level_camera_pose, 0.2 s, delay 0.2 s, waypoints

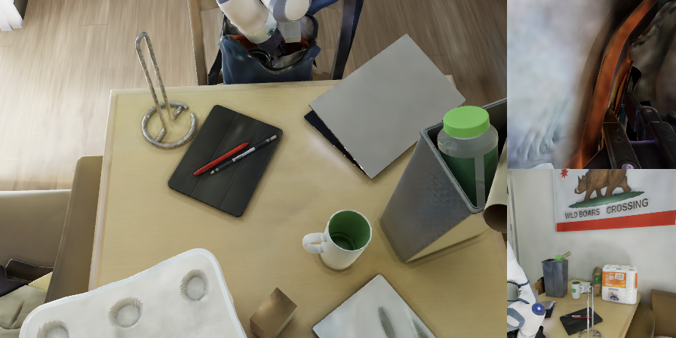R 99 1031 885, 47 87 14, 1 15 -99, 19. Camera 974, 0 89 46, 100 0 0
R525758471547587514501515401019

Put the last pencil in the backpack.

R523728470547587515501516401020
